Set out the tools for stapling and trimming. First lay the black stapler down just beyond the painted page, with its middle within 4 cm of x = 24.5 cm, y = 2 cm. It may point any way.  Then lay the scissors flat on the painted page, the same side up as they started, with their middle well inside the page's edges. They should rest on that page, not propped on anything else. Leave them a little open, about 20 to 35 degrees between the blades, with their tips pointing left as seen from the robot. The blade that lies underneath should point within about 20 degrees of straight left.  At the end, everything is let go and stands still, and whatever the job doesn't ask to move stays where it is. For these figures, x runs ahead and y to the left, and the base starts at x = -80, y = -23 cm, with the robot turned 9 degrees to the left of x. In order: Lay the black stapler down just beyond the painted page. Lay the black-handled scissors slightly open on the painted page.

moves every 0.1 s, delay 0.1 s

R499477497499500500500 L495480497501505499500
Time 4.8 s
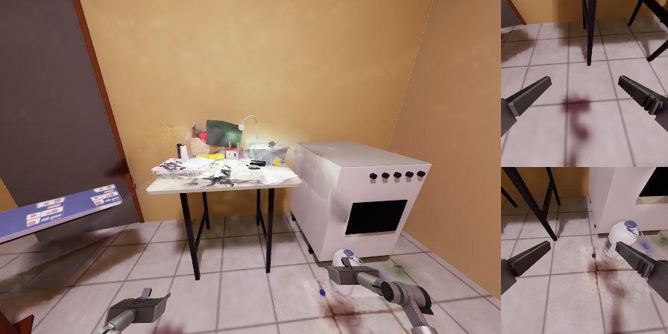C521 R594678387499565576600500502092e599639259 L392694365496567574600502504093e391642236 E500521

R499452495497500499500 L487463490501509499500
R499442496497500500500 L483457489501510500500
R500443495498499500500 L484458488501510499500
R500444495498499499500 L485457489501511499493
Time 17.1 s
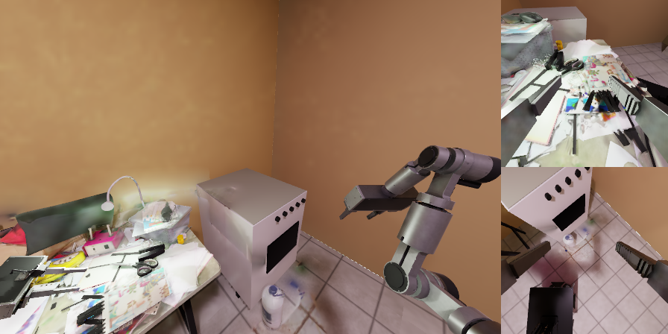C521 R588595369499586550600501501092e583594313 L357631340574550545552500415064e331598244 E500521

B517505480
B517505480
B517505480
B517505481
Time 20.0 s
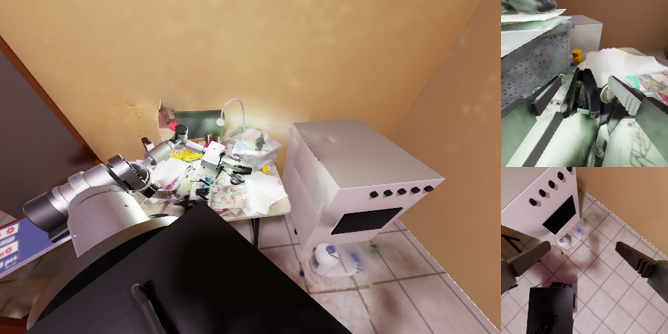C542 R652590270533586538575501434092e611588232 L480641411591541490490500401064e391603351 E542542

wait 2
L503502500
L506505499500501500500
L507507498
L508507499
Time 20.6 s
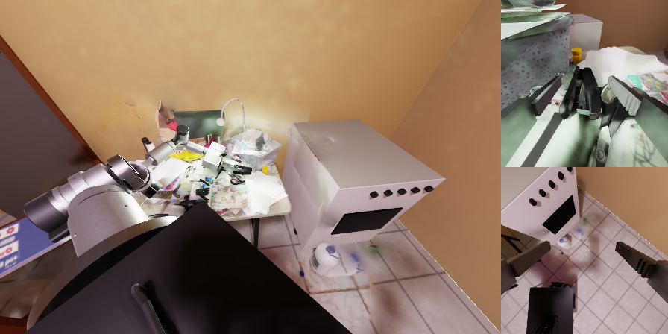C542 R652590270533586538575501434092e611588232 L481643410591541490489500401064e392604352 E542542

L508508499
L507507499
L506506499
L506506500
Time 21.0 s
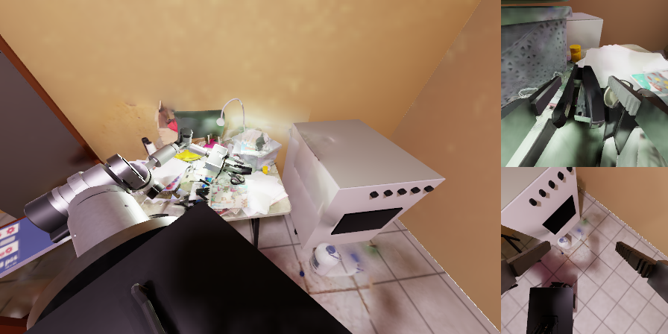C542 R652590270533586538575501434092e611588232 L484646410591541490489500401064e394605352 E542542

L505505500
L504504500
L503503500
L502501500
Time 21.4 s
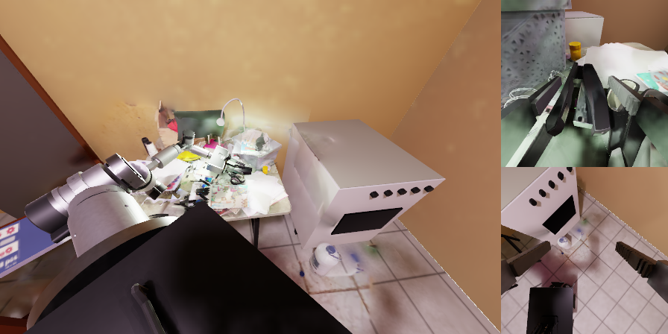C542 R652590270533586538575501434092e611588232 L486648410591541490489500401064e396606352 E542542

L501500500500501499495
L500500500500501499495
L501499500500500500489
L501499499500500500489
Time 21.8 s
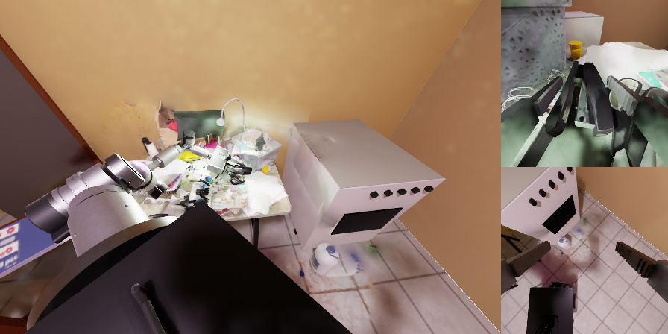C542 R652590270533586538575501434092e611588232 L486648410591541489488500401059e396606353 E542542

L500499500500500500489
L500500500500500500489
L500500500500500500489
L500500500500500500489
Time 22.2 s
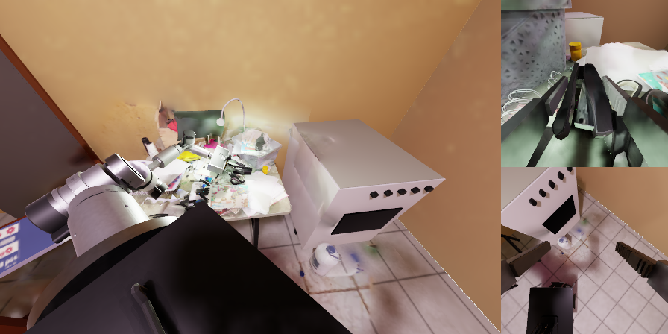C542 R652590270533586538575501434092e611588232 L486648410591540490488501401045e396606352 E542542

L500499500500500500489
L500499500500500500489
L500500500500500500491
L500500500500500500492
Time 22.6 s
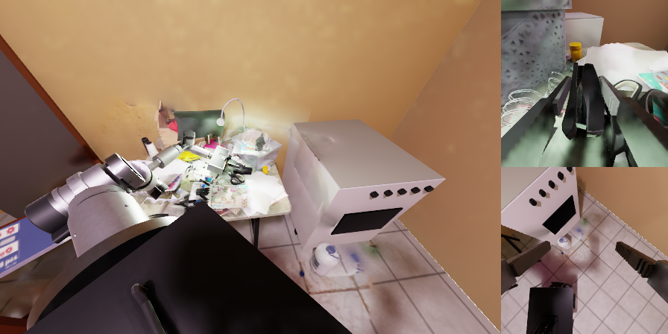C542 R652590270533586538575501434092e611588232 L486648410591540490488500401037e396606352 E542542

L500500500500500500495
L500500500500500500495
L500494500500500500505
L499488500
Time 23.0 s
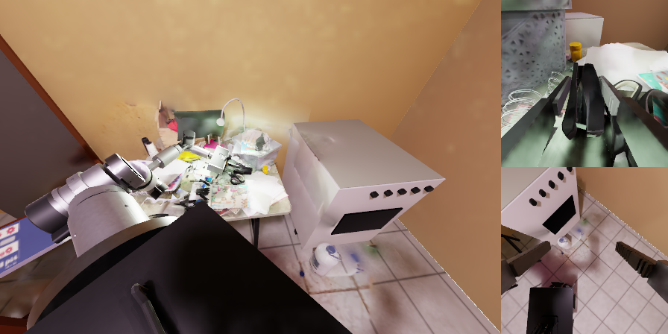C542 R652590270533586538575501434092e611588232 L486648410591540489488500401037e396606352 E542542

L495486499
L492486498
L488486494
L485487489
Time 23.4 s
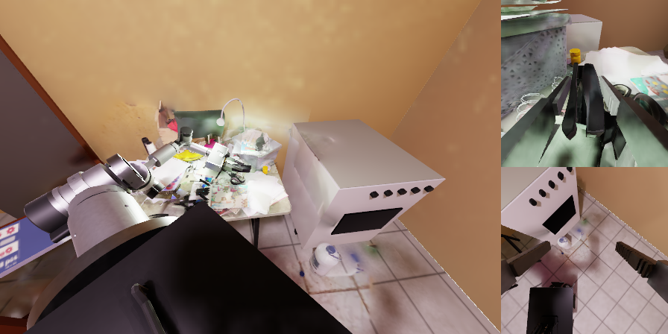C542 R652590270533586538575501434092e611588232 L483642409591540489488500401037e391605351 E542542

L483487486
L482486485
L489491491
L496498497
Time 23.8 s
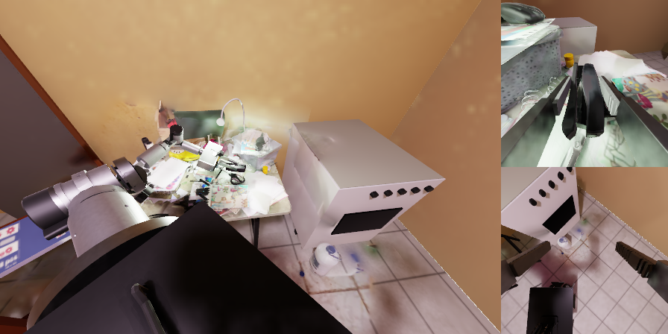C542 R652590270533586538575501434092e611588232 L477637404591541489488500401037e385604347 E542542

hold
hold
hold
L484506497e494501494
L446518487500500502500e479502478
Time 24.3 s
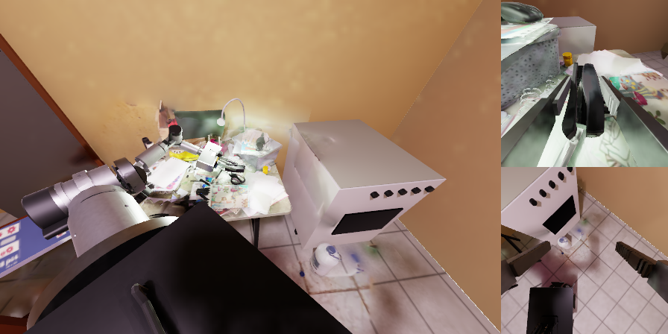C542 R652590270533586538575501434092e611588232 L475637403591540489488500401037e381604343 E542542

L418523477500499504500e468500467
L432516478500499503500e473498472
L470507488e489498488
L494501497
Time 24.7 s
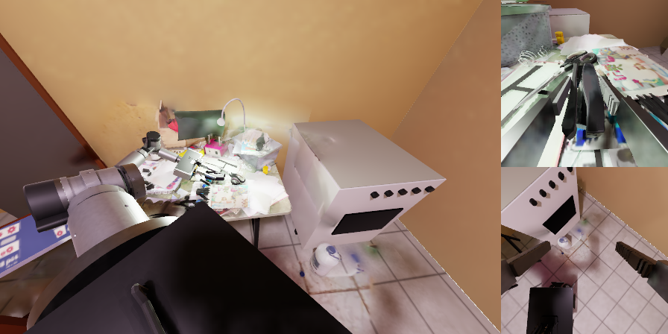C542 R652590270533586538575501434092e612588232 L450644396589544490489499401037e375604335 E542542

hold
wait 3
L500503500500501501500
L500507500
L500506501
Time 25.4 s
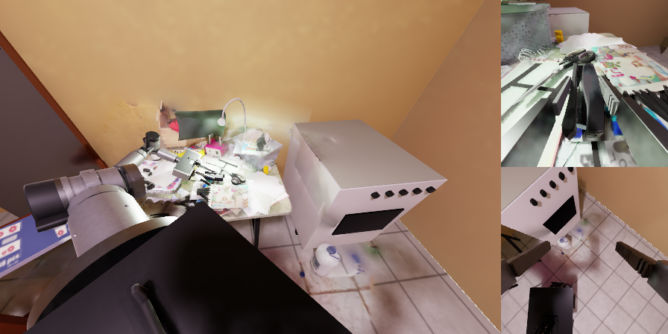C542 R652590270533586538575501434092e612588232 L450645395589544489488500401037e374604335 E542542

L500505500
L500503500499500500522
L500501500499500500522
L500500500500500500513
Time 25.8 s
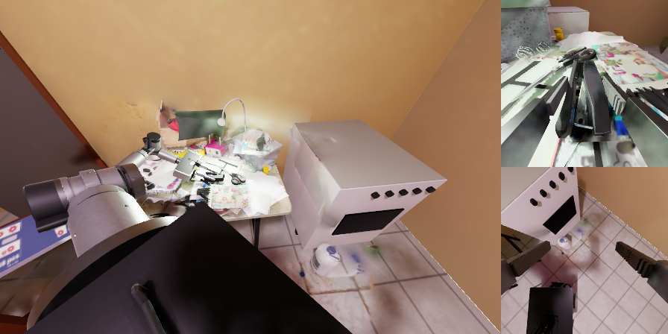C542 R652590270533586538575501434092e612588232 L450646396589544489488499401051e375604336 E542542

hold
hold
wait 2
L500494500502503504500
L500487500504505508500
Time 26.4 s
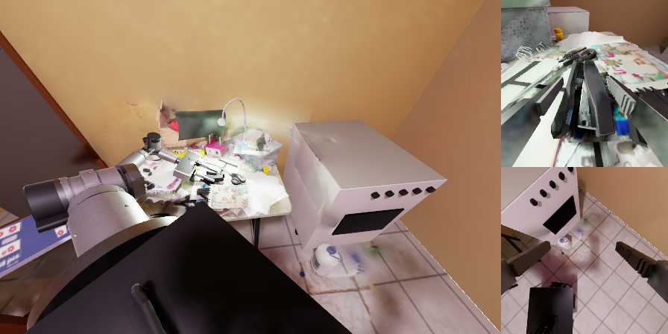C542 R652590270533586538575501434092e612588232 L450646395589545489487500401058e374603336 E542542

L501484500507508511500
L502484499508510514500
L506484500508510515495
L509484500509510515495
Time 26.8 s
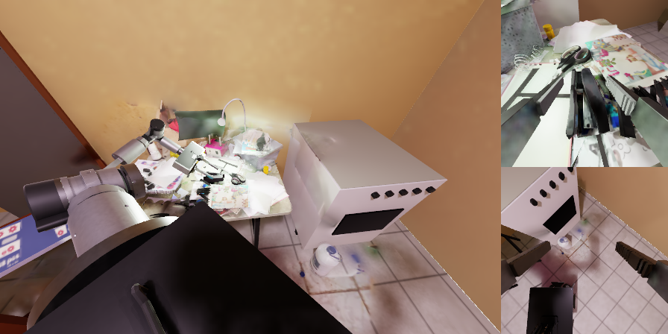C542 R652590270533586538575501434092e612588232 L451640395578561483475505403058e372595342 E542542

L511485500509510515489
L513487500508510515489
L514488500509510515489
L515487500509510515489
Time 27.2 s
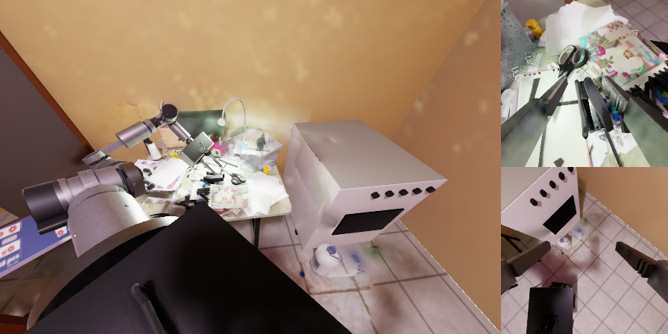C542 R652590270533586538575501434092e612588232 L456635395559579481459509409046e373580351 E542542

L515488500509511515489
L514487502509511514490
L513484503509510514494
L517484502510510513500
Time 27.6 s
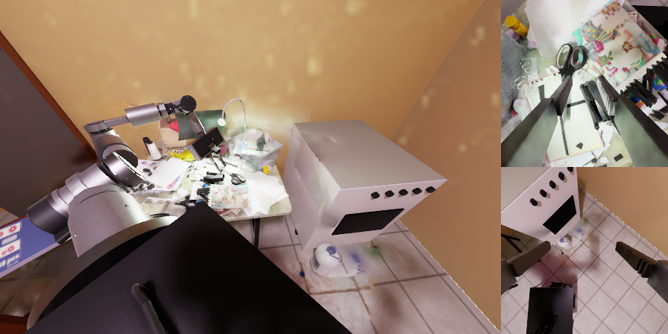C542 R652590270533586538575501434092e612588232 L461631394536592484444508418033e379563362 E542542

L512490502506506507500
L505496501
hold
hold
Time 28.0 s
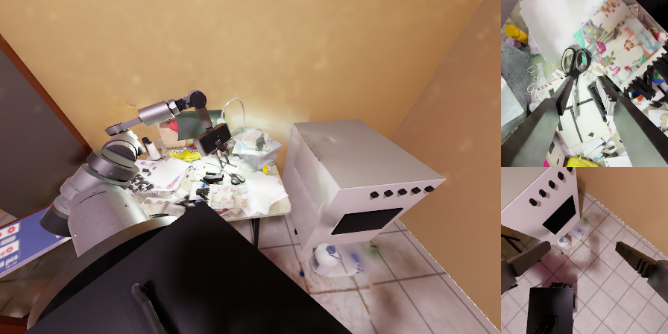C542 R652590270533586538575501434092e611588232 L465628395527596488437508423032e387567367 E542542

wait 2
L502506500500501501500e504504502
L507522499501503506500e517514506
L514537497503506511500e534524511
L524541496506509514500e547528512
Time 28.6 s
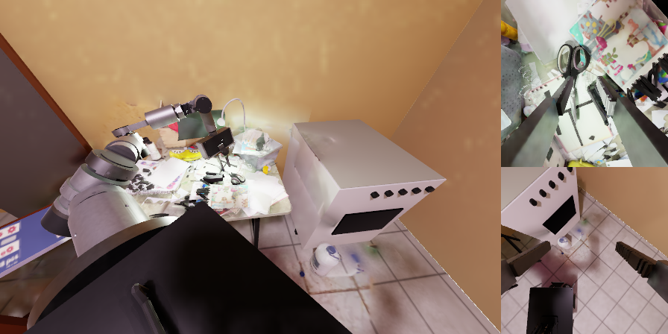C542 R652590270533586538575501434092e611588232 L466635395520597488434504425032e393571369 E542542

L530535496509511514500e553526510
L531522498510511511500e548519507
L522511499507507506500e532510503
L510503500503503502500e513503501
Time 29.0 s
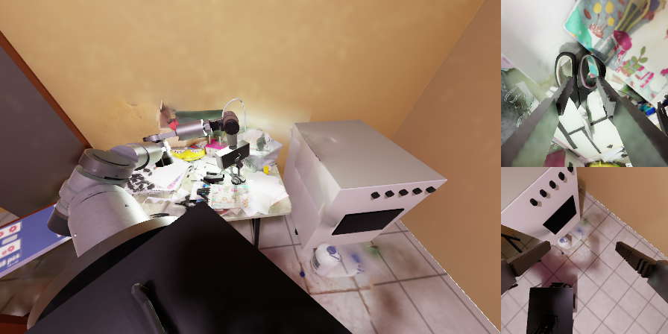C542 R652590270533586538575501434092e611588232 L479648393501600499423500436032e411580373 E542542

L502500501
hold
hold
hold
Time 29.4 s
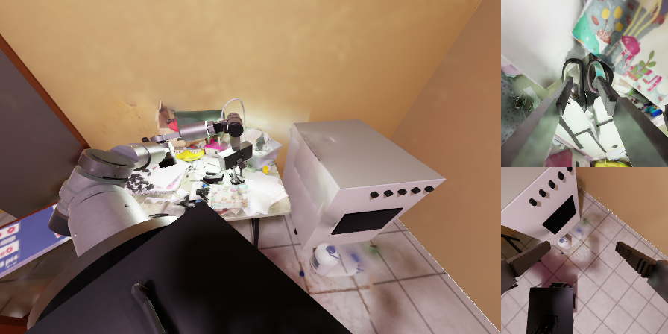C542 R652590270533586538575501434092e611588232 L479648394500600500423500436032e414581373 E542542

L500504500
L499508501
L499509500
L500509500
L500507500
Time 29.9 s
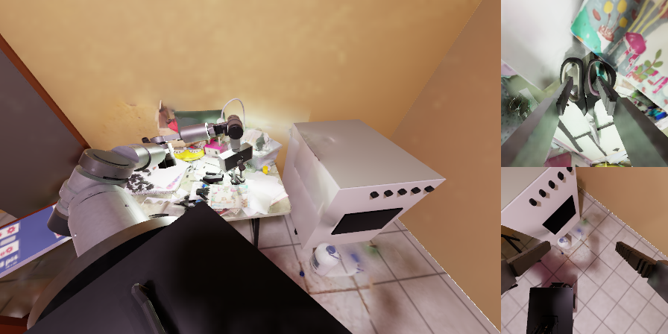C542 R652590270533586538575501434092e611588232 L479650394500600500423500436032e413582373 E542542

L500506500
L500505500
L500504500
L500502500500501500469
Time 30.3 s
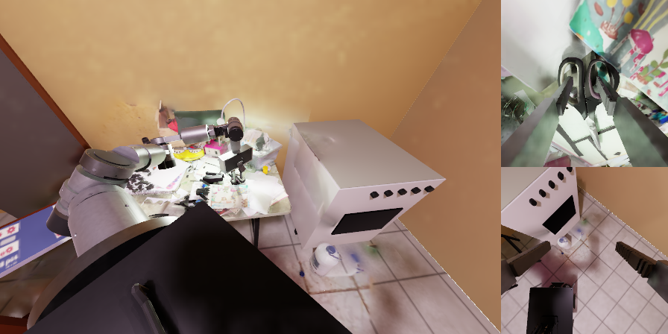C542 R652590270533586538575501434092e611588232 L479652394500600500424500436032e413583372 E542542

L500501500500501500468
L499502498500501500478
L500499499500500500486
L499500500500500501486
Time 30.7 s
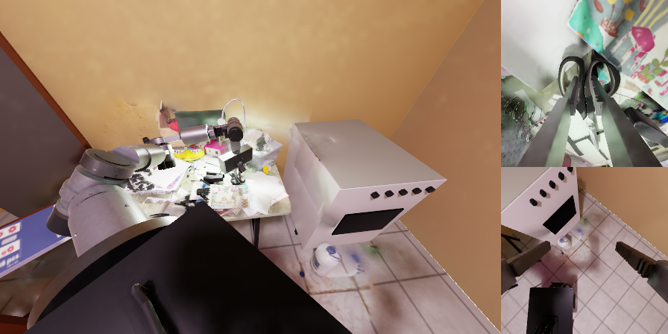C542 R652590270533586538575501434092e611588232 L479652394500600501423501436016e413583372 E542542

L500500500500500500486
L500495499
L500489499
L500483498500498500490
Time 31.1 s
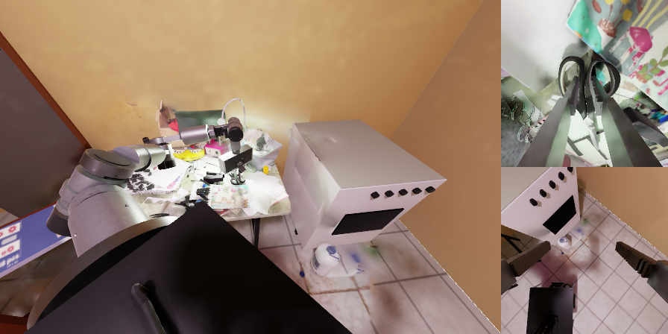C542 R652590270533586538575501434092e611588232 L479651394500600500423500436016e413582372 E542542

L501479498500497500490
L503478494500492500490
L504478489500488500490
L504481485500485500490
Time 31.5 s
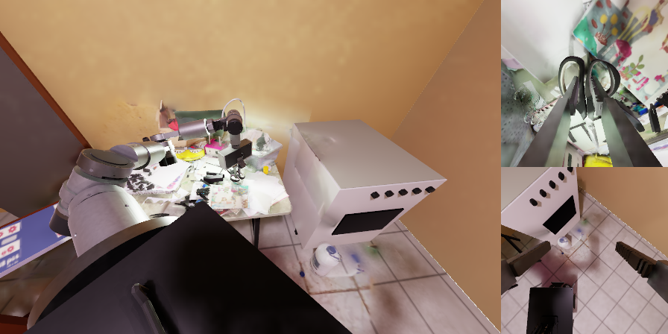C542 R652590270533586538575501434092e611588232 L479643392499600500429500429016e414580373 E542542

L505483483500482500490
L505485482500481500490
L506486483500481500490
L503492490500490500490
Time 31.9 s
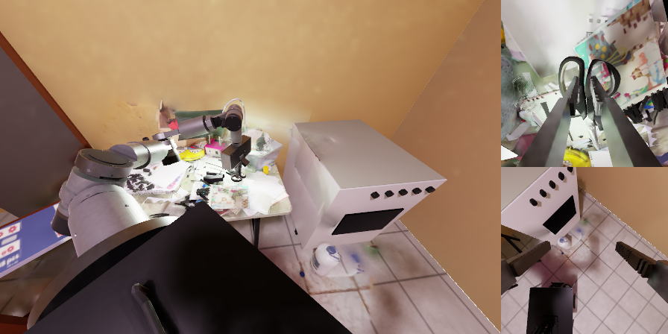C542 R652590270533586538575501434092e611588232 L481636385499600500452500412016e416579374 E542542

L501497497
hold
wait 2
L501501499500499500490e500501500
L501505497500495500490e501504499
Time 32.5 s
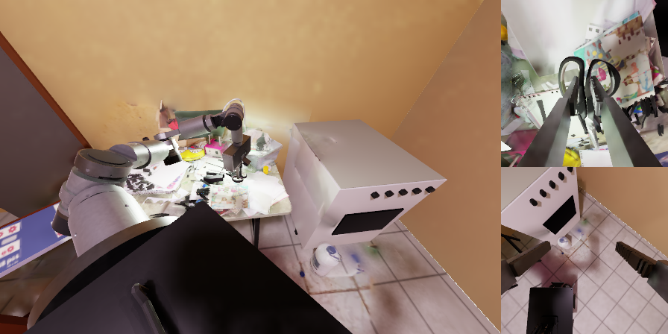C542 R652590270533586538575501434092e611588232 L482635383499600500457500410016e418580374 E542542

L502509493500490500490e501508498
L503513489500487500490e502511497
L504515487500484500490e503513496
L504517485500482501490e504514495
